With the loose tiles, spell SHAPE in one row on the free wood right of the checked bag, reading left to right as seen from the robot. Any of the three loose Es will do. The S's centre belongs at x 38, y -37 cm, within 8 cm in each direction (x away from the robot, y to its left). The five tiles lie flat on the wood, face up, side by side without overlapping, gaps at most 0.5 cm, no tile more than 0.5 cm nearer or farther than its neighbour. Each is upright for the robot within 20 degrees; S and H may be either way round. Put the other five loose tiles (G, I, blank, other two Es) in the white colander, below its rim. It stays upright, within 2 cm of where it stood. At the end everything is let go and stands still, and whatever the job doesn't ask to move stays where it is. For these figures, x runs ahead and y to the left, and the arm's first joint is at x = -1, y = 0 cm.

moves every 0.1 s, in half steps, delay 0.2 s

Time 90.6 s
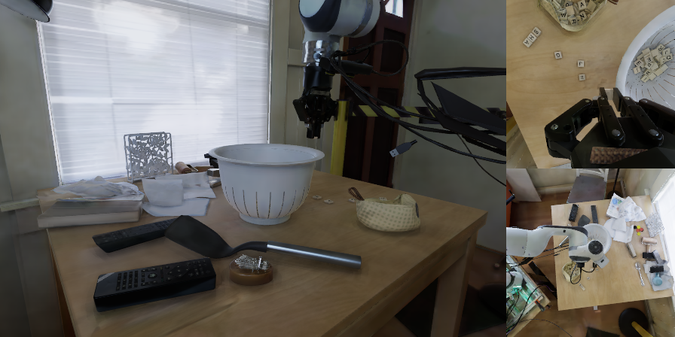C513 R536523438498600500417498445017e605412351

R445492455498464492490
R462496466499472490490
R460512470499472490490
R459528471499470490490
R452538471499468490490
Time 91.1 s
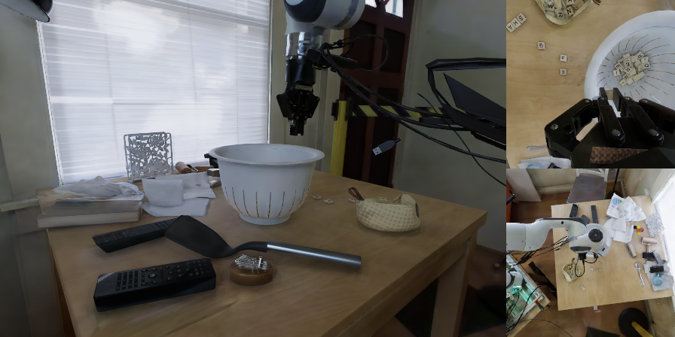C513 R524522431497600499426497433017e602414350

R453554473501468491490
R455568478501468491490
R459576483502468494490
R468560494502476497490e470536517
R472564499504478498490
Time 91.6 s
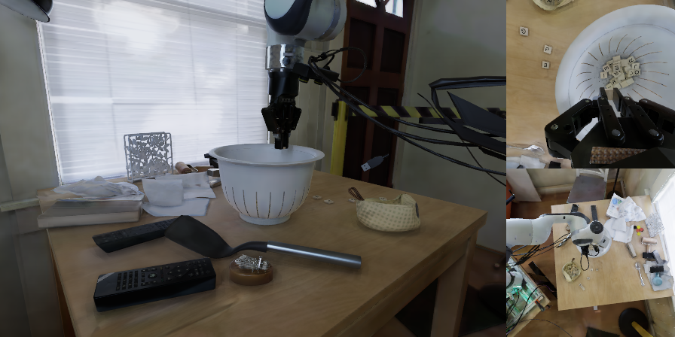C513 R515532425500600498439499421017e596420351

R477570502503478499490
R479574503504478498490
R485562505504480498490
R487558506504482498490
R488550507503484499490
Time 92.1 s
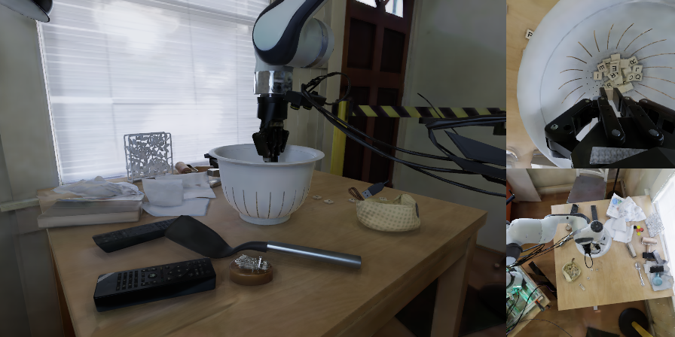C513 R509546422500600499447499415017e591427353

R491544506501486498490
R491538506501488498490
R494530506500490500490
R494524506502490501490
R495516504502490501490
